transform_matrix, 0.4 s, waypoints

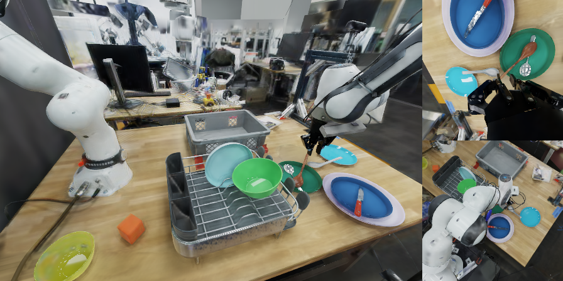R 605 -21 105, 0 -14 -99, 18 97 -14, 33. Camera 170 565 528, 81 -24 -54, -27 -96 2
matrix: -0.984 0.178 -0.001 0.605 0.177 0.975 -0.138 -0.021 -0.023 -0.136 -0.990 0.105; gripper: 0.033

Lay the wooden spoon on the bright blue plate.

matrix: -0.730 0.683 0.030 0.591 0.680 0.730 -0.074 0.015 -0.073 -0.034 -0.997 0.114; gripper: 0.034
